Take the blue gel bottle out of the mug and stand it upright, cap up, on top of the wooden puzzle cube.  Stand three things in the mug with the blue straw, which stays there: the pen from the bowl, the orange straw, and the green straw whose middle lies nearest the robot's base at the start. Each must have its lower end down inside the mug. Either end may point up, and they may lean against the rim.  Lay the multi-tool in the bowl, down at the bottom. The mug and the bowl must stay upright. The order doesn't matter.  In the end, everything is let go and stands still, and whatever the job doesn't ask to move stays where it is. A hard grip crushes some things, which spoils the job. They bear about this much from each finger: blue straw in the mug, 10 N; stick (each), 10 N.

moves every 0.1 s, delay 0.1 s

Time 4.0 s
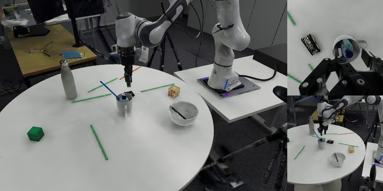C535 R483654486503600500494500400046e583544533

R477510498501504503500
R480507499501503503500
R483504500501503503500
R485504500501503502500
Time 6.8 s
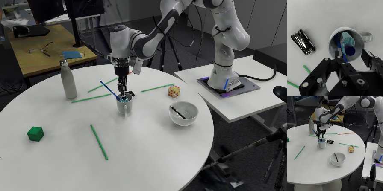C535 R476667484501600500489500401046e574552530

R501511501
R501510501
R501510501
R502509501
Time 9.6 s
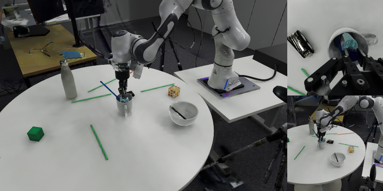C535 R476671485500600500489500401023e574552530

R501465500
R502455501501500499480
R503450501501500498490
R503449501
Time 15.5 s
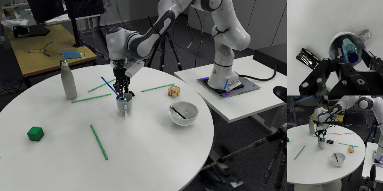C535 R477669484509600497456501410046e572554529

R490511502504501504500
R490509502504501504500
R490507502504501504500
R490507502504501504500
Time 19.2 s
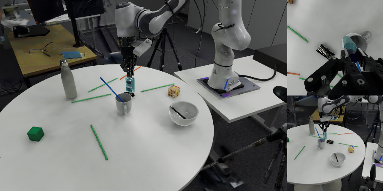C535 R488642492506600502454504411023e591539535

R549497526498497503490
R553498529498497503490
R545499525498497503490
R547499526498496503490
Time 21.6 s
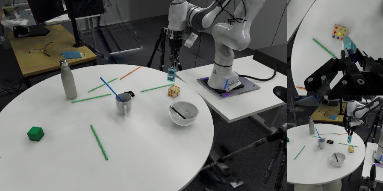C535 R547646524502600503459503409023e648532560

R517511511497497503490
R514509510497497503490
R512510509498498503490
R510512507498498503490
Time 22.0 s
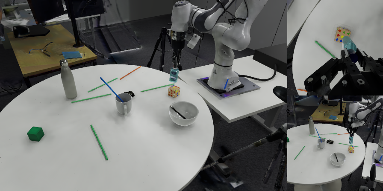C535 R550648526502600502459503409023e651533562

R509514506498498503490
R508514506498498502490
R507511506498498502490
R506509506498498502490
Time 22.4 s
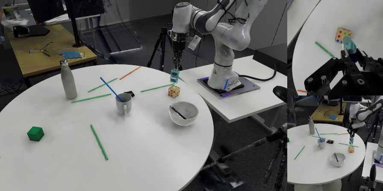C535 R551650526501600502459502409023e652533562

R505507505498498502490
R505507505498498502490
R505506505498498502490
R505507505498498502490
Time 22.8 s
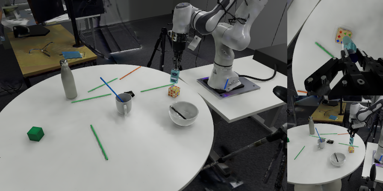C535 R551650527501600502459502409023e652533562

R506505505
R505503503
R503500501
hold
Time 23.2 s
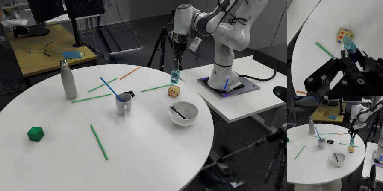C535 R552652528499600501461500408023e654534562

hold
hold
hold
hold
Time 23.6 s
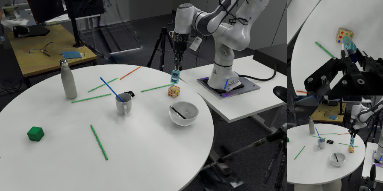C535 R552652528499600500461500408023e655534563

hold
hold
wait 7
R498499499
R498499499
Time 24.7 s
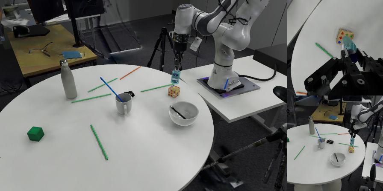C535 R552652528499600500460500408023e655534563

R498499499
hold
hold
hold
hold
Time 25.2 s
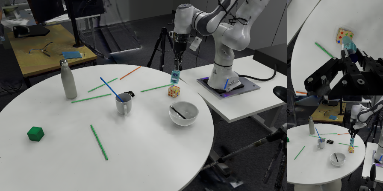C535 R552652528499600500460500408023e654534562

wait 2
R499504501499500497490
R498508503498500495490
R497512503498500495490
R497513503499500495490
R498513502500500497490
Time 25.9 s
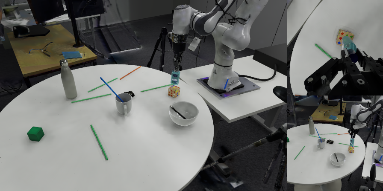C535 R552654529503600498460500408023e651533562

R498512501
R499510500
R499509500
R500509500
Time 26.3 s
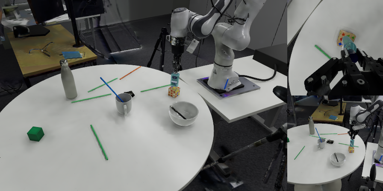C535 R551657529504600499461501408023e647531560

R500507500
R501505500
R502503500
R502502500
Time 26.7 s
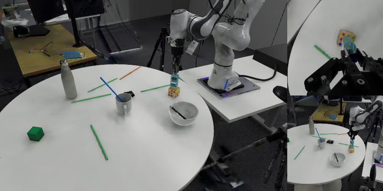C535 R551659529505600499461501408023e645531560

R502501500
R502501500
R502501500
R502501499499500500521
R502501499499500500521
R502501499499500500521
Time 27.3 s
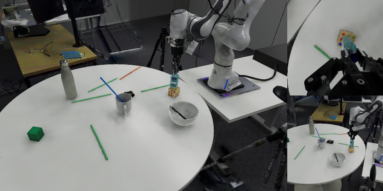C535 R551659529505600498460500408031e645531560

R502501499500499500513
R502501499
hold
hold
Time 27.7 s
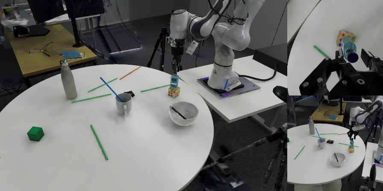C535 R551659528505600498461500408044e645531560

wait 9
R500493501
R499487501
R498472498
R498459496500501498500
R497463482500501497500
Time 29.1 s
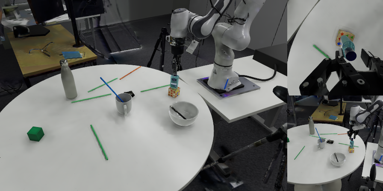C535 R550655528504600497461499408044e647531561

R495473467500501496500
R496486458500502495500
R496497452501503494500
R494505450501503493500
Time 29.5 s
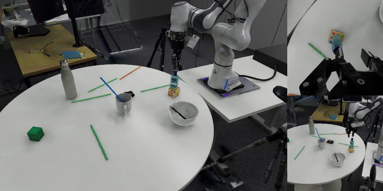C535 R549648519503600495462496407044e647532561

R492509451502503493500
R489513450502504493484
R487515448501504494484
R487517448501504495488
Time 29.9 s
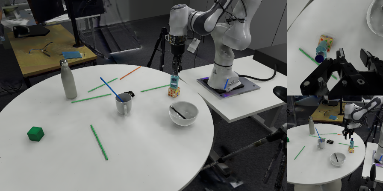C535 R548650506507600495462498408030e639530557

R487519447501504495500
R488520446500504495500
R488520447500504495500
R488522447500504494500
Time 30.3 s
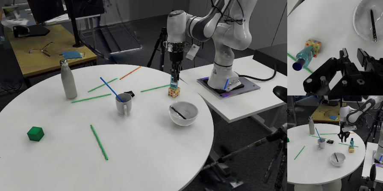C535 R546654493509599494461498408028e628529550

R489524448500504495500
R490525450500504495500
R492521460500504495500
R494521466500503496500
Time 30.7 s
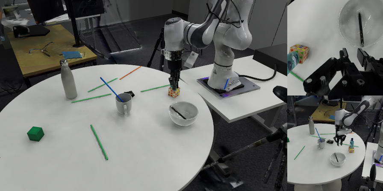C535 R544659481512599493460499408028e619529544

R495520471500503496500
R496519474500504497500
R498517476500504497500
R498515478500503497500
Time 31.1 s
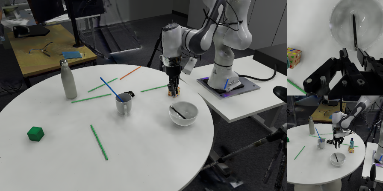C535 R543664476513599493460499409028e613531539

R499513480500503497500
R499511482500503497500
R500511484500503497500
R500512486501503497500
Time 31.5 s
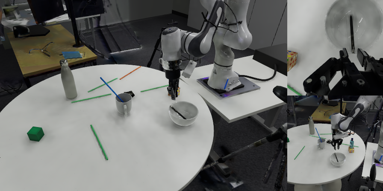C535 R543666474514599493460499408028e610532537

R501514487501503498500
R501513487500503498500
R501510488500503498500
R501508489500503498500
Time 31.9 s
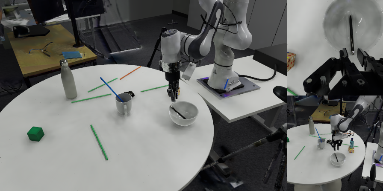C535 R543668473514599493460499409028e609532536

R501506490500503498500
R501505490500503498500
R501505490500503498500
R500504491500503498500
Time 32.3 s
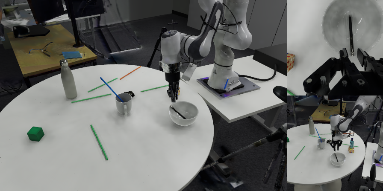C535 R543669472515599493459499409028e608533535

R499503494
R499502497
hold
hold
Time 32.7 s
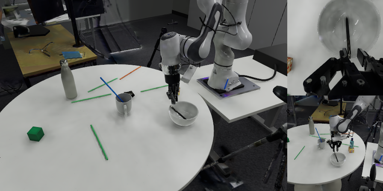C535 R543670470516598492457500410028e606533534

R501498501
R501498502
R501498502
R501498502
R501498502
R501498502
R501498502
R501498502
R502498501
R502498501
R502498501
R501499502
R501499502
hold
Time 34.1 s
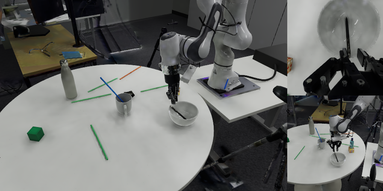C535 R543669470516598492457500410028e606533534

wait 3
R501506500
R502510500
R502519499
R502524498
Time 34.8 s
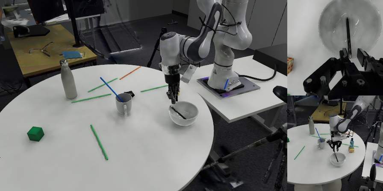C535 R544670471517598493457501410028e606533534

R500526496
R498527495
R497525494
R497522494
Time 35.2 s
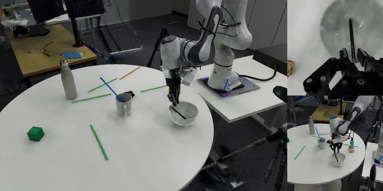C535 R545675471517598494456502410028e604534532

R497520494
R497518494
R497518494
R497518494
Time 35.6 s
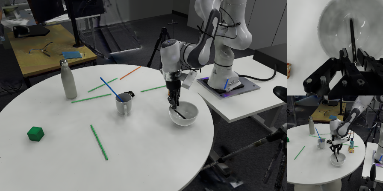C535 R545678471517598494456502410028e602535531

R497516495
R497514495
R496511495
R496509495
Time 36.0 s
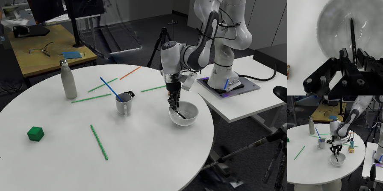C535 R546680471517598494456502410028e601536530

R496509495
R496508495499499502472
R497508496499499502472
R499506497500499501476
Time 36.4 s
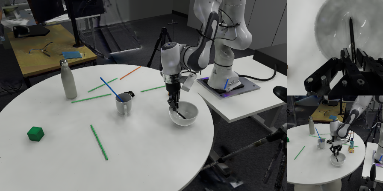C535 R545681470516598493456501410013e600536530

R499503499500499500486
R500502500500500500491
R500502500500500500491
R500502500500500500491
R500502500
R500502500
R500502500
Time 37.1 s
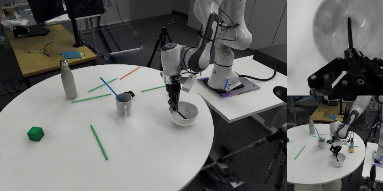C535 R545682469516598492457500410009e600537529

R500502500
R500502500
R500502500
R500502500
R500502500
R500502500
R500502500
R500502501
R500502501
R501497500
R502492500
R504478499
R507464497
R503444498502499504492
R499427501505499507492
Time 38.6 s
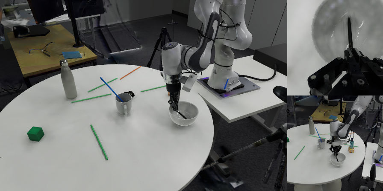C535 R545678468515599492458499409009e603535531

R481422508507499512492
R464423516509499515492
R455438522510499515492
R453453524510500514492
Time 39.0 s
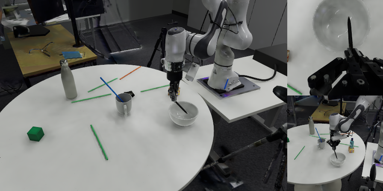C535 R537659467502600496462497408009e611532536

R453464523509501512492
R465475520508502509492
R463477519508501509492
R459477519508501509492
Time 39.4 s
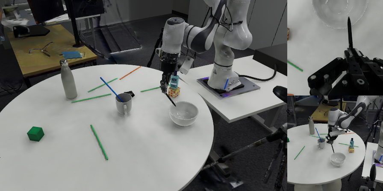C535 R526652471491600500464497407009e612531538

R453476519508501511492
R460480517507502509492
R458482517507502509492
R454482516507501510492
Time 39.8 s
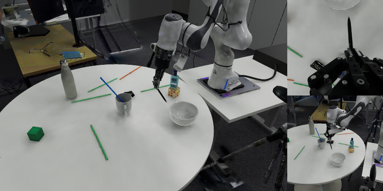C535 R516648474483598504466498406009e610531538

R448481517507501512492
R456484514506501510492
R454485514505501511492
R451485514505501512492
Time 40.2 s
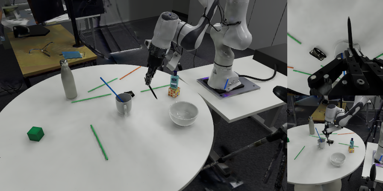C535 R505645477475596508468500405009e607532537

R445484516505501514492
R454485514505502511492
R452487514505501511492
R449487513505501512492
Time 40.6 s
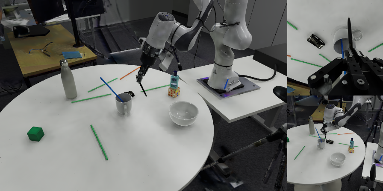C535 R494644481466593511469500405009e603534536

R446487514504501514492
R453488513503501512492
R458491512503501511492
R462493511503501510492
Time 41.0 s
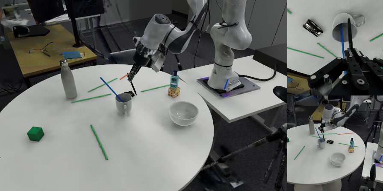C535 R483643483457589513471500404009e599536535

R465494510503502509492
R469494509503502508492
R472493509502502508492
R474491508502502508492
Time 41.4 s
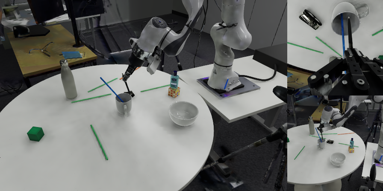C535 R476645485453587515472501404009e595537533

R478490507501502507492
R482492507501502506492
R485494506501502506492
R486496506501502506492
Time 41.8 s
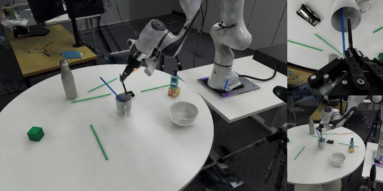C535 R474646485450585515472501404009e593538532

R487496506501502506492
R488494505501502505492
R489491505501502505492
R489489505501502504492
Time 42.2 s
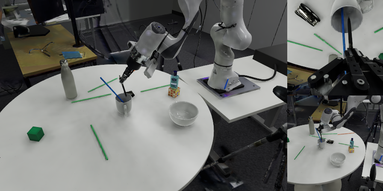C535 R473648485449585515472501404009e592539532

R489487505501502504492
R489487505501502504492
R489487505501502504492
R491489505501502504492
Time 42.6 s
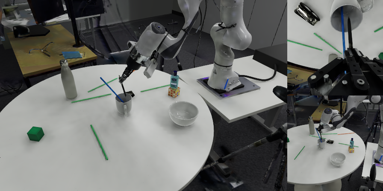C535 R472647486448584516472500404009e592539532

R494493504
R498496504
R500499503
R501500502
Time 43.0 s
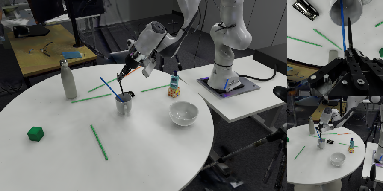C535 R470645486446583516471500404009e592539532

R502500502
R501500502
R501499501
hold
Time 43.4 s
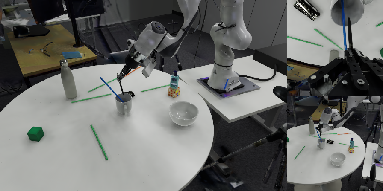C535 R470645487446583517470500405009e592539532

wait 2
R501507499
R501514498
R502528497
R503541496
R503536495
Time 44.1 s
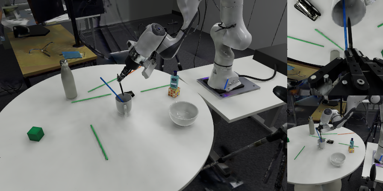C535 R470649487446582519469502405009e590540531

R503538494
R503534494497498500492
R502532494497498500492
R502524494497498500492
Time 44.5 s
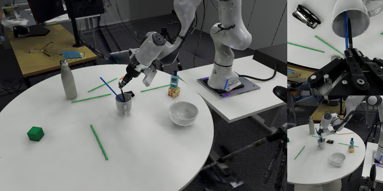C535 R472659487447582519469503405009e587543529

R502522494497498500492
R502519494497498500492
R502518495
R501517495
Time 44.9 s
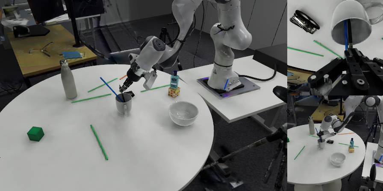C535 R472664487447582519470502405009e585545527

R501516495
R501514495
R501514495
R501514494
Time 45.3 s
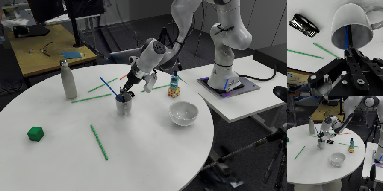C535 R473667487447583519470502405009e584546526

R501512494
R500510495
R499507495
R499505495
